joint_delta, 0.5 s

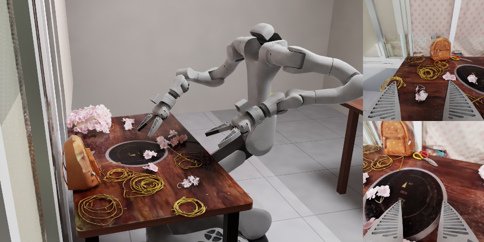R joints -92 -49 -1 -131 70 -59 -26, 541 -207 72, 70 23 -67, 31 -95 -1, 94. L joints 163 31 -19 -165 -34 16 26, 358 265 190, 92 1 -39, 1 -100 0, 119. Camera 993 1630 821, -32 -88 -34, -94 34 0

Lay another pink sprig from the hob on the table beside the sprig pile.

R662523295506462483532509 L500500500500500500500499
